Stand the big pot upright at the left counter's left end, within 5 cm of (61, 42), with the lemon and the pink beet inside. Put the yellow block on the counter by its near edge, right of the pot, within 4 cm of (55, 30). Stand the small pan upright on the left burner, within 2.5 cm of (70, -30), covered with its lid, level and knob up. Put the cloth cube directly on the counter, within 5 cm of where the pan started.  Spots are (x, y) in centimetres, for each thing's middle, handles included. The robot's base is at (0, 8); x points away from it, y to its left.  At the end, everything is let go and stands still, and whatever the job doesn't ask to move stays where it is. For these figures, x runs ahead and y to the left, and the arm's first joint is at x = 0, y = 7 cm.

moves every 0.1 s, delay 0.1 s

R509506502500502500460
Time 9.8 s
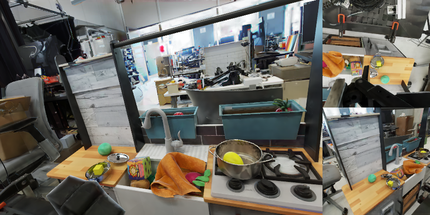C517 R421463311486598511402484515089e383406195

R517513504499505500460
R537527509499510499460
R554539513498515499460
R568549516496519499465
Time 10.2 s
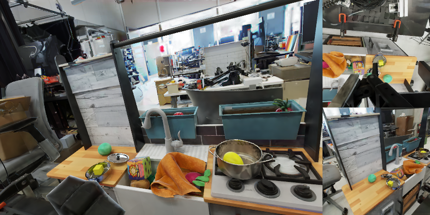C517 R426466312486598512403484519060e383404197

R575555517495521499475
R579558519494522498485
R581559519494522498495
R581559519494522498500
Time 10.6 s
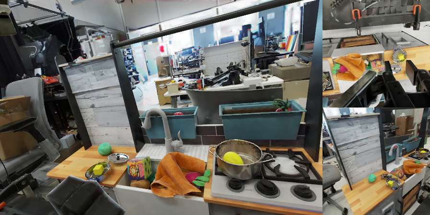C517 R446481317489599513409485538030e387397210

R582557520494522499500
R584555521494522498500
R585555522494522499500
R585556524494522499500
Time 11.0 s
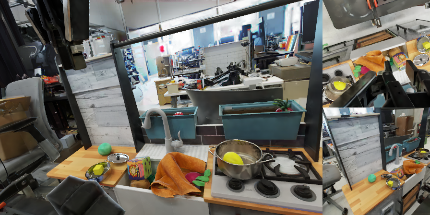C517 R467498321492599511419487557030e398390231

R584557525495523499500
R585558525495523499500
R585559526495523499500
R586559526495523499500
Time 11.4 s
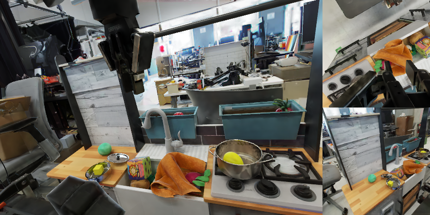C517 R489514326495600508433491573030e412391254

R586559526496523499500
R587560526496523499500
R587560526496523499500
R588560526496522499500
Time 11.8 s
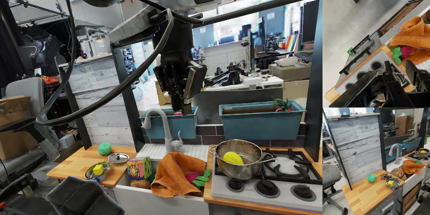C517 R511531330497600505451494587030e427402275

R587560527496522499500
R584562527497522499500
R581564527497522500500
R567567524498517501500
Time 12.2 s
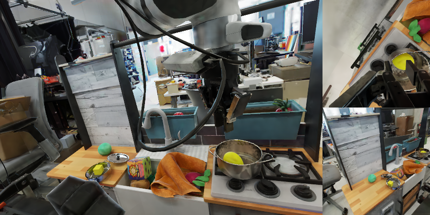C517 R534547335500600501470499595030e442421289

R555568521499512501500
R537557517500507501500
R524543514501504501500
R514523512501503501500
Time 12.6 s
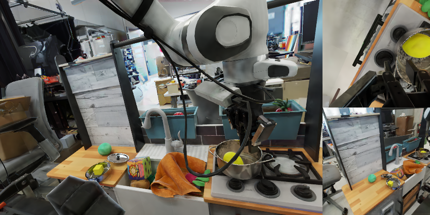C517 R547564338501600499481501598030e452440295

R509507511502502501500
R506498510502502501500
R504495508502502502500
R503496505502502502500
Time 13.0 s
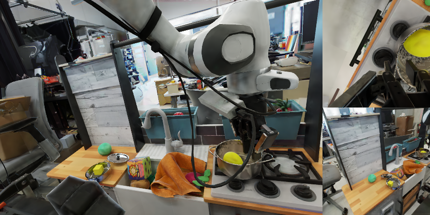C517 R550571340502600498481502598030e455448296

R502498504502502502500
R502499503
R502501502
hold
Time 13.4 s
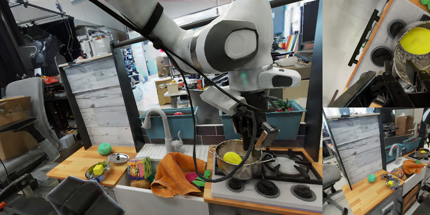C517 R550570341500600500482500598030e455448295

hold
hold
hold
hold
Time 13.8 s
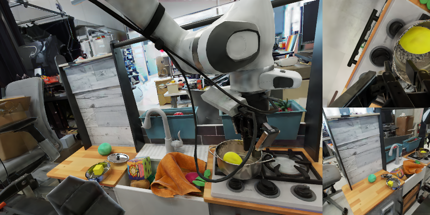C517 R550570341500600500483500599030e456449295

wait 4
R502510501
R505520502499498500500
R505533502
R505542502
R504538501
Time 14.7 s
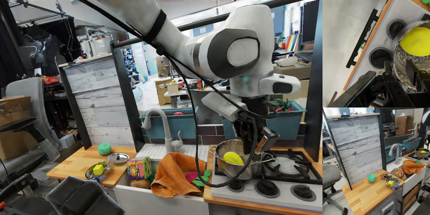C517 R550575341499600500482500598030e457452295

R505530501
R505517502
R505507503
R505502503
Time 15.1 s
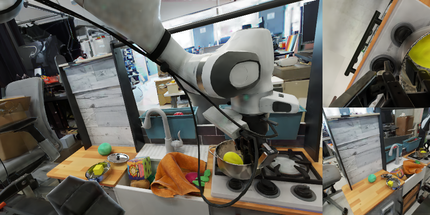C517 R550584340498600498481501598030e458459296

R505500503
R505501502502500498470
R505501502502500498470
R503502501501500499473
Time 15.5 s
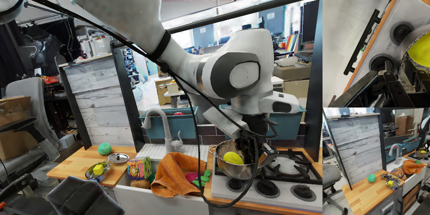C517 R550584341499600499481501598022e458459296

R502502500501500499484
R500502500500500500492
R499503499500500500493
R496495497500499500493
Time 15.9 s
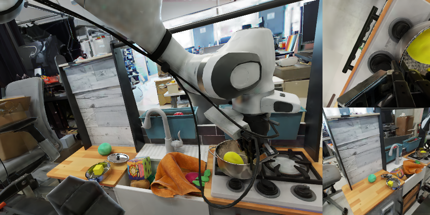C517 R551584341500600500482500598007e458459295

R493487495
R493474495
R492462495
R491461494
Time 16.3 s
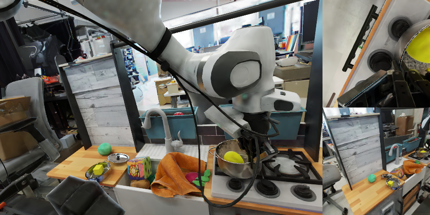C517 R552582342500600501482499598006e458458295

R491462495
R490471494
R489479493497498502494
R489485492497498502494
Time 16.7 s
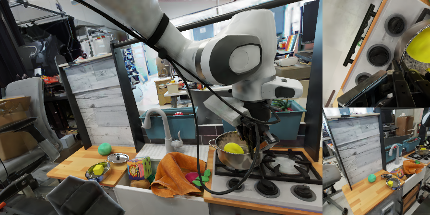C517 R552575342501600503483498599006e457453295

R489487492497498502494
R491487492497498502494
R491486492497498501494
R493487494497498501494
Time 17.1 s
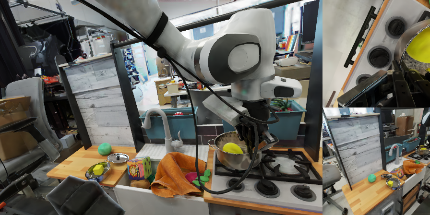C517 R551575342501600502483498598006e457452295

R494489495
R496494497
R498499498
R501503499
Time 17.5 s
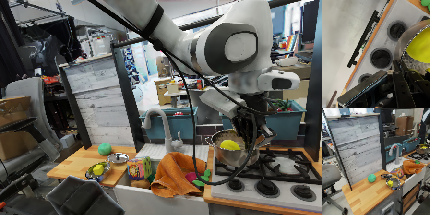C517 R549571341500600500481500598006e455448295

R502504500
R503503501
R503502502
R503502502
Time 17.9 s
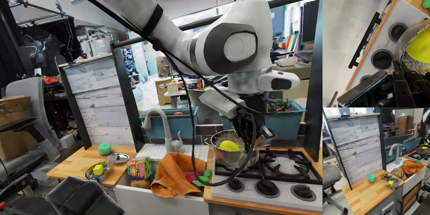C517 R549571340499600499481501598006e455448295

R503502502
R503502502
R503502502
R503502502
R495502504
R487501506
R470500510
R454498512
R433495515501502500494
R417489517502503501494
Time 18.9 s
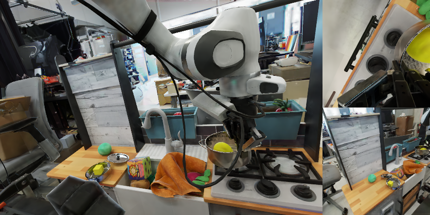C517 R543573343500600499479501598006e452446298

R405486519502503501494
R398484519503504501494
R396484519503504501494
R396486518503504502494
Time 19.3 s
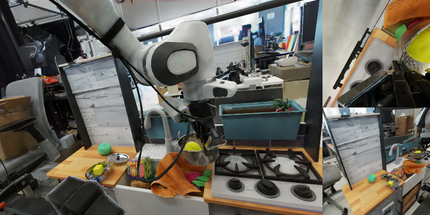C517 R524573351501600499478502597006e443437302

R398487518503504502494
R401488519503505502494
R404489521503505501494
R406490522503505501494
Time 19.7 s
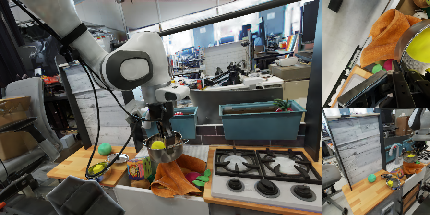C517 R495572360500600500477500597006e429428305

R407491523503505501494
R408492523502504501494
R409492524502504501494
R410492524502505501494
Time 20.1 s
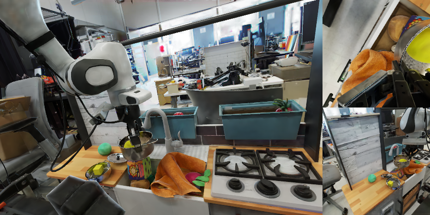C517 R465572371500600501477499597006e415423307

R411492525503505501494
R412493525503505501494
R413493525503504501494
R414494525502504501494
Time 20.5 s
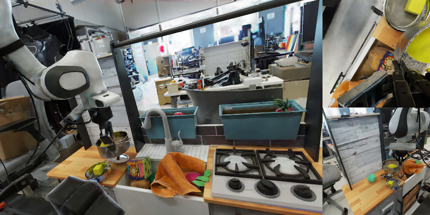C517 R442572380500600501477499597006e404422309

R414494526502505501494
R415495529502505501494
R416497531502504501494
R417500532501504501494
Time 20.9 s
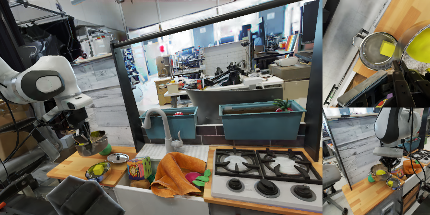C517 R412570390499600504478496597006e391423309

R422504531500504500494
R427507530499504500494
R443518525499503500494
R457527521499503499494
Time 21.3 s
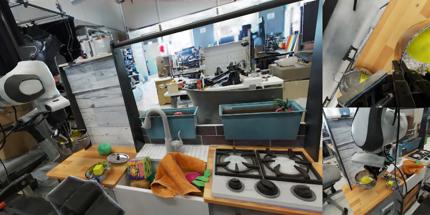C517 R386570398498600506478494597006e380426310

R476543514499503499494
R488554510499504499494
R496554505499504500494
R499549505500504500494
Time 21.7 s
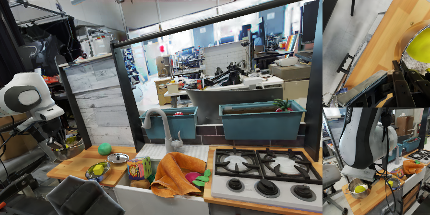C517 R378580401500600504478496597006e375435313

R499536503501504501494
R498525501501504502494
R497513502501504503494
R496506502501504503494
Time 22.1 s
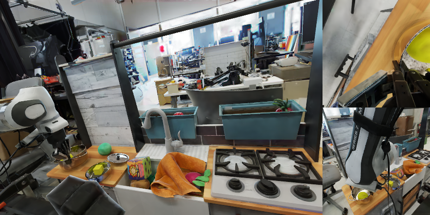C517 R379591401501600504477497597006e374443317

R496505501501504503494
R496505501501504502494
R497505501501503502494
R497505501501503502494
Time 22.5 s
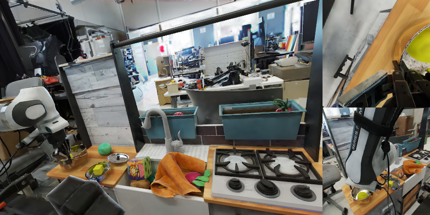C517 R379591401501600504478496597006e375443317

R497504501500503502494
R498504500
R499503500
R499503499
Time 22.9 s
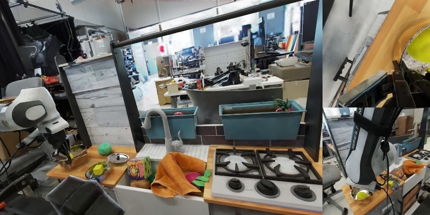C517 R378591401499600505480495598006e375444317

R499503499
R499503499
R499503499
R500503499
R500503498
R500503498
R500503498
R500503498500500500524
R500502498500500500524
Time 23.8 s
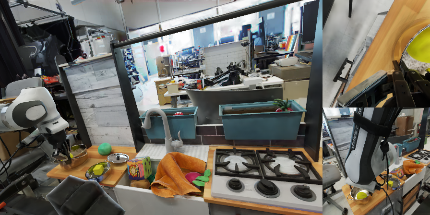C517 R378591402499600505481495598006e375444317

R500502498500500500523
R501498501500500500513
R502484501
R502472499
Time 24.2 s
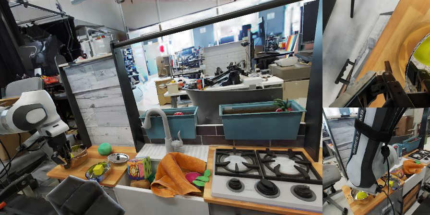C517 R377594400499600504481496598030e375445318

R506462496501498500500
R510454492500496500500
R523459483499482499510
R535466475497467498510
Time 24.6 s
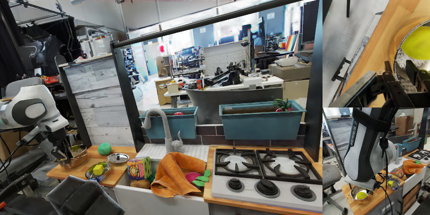C517 R378588403499600506480493598031e376442317

R547476468496456498507
R553482465496451498500
R554485465496448498500
R553485466497447498500
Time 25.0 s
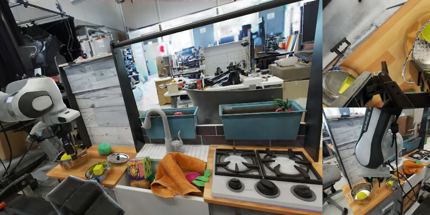C517 R391584398499600503444497583040e385436316

R551487466498447499500
R551488466498447499500
R545493469498451499500
R538498472499454499500
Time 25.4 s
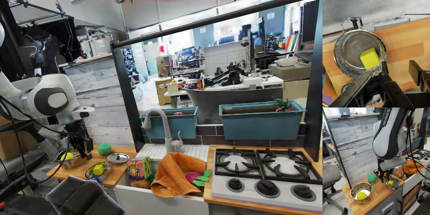C517 R408584392499600501412499547039e398433316

R524502478499467499500
R512506483500479499500
R503503488500488499500
R499501491500492499500
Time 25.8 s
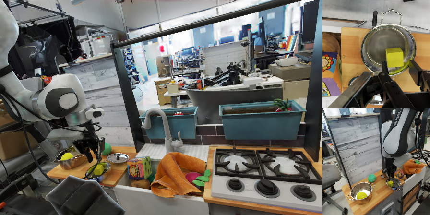C517 R417586387499600500402499520039e406433315

R498499493500494499500
R500497494500495499500
R502496494500495499500
R502496494500495499500
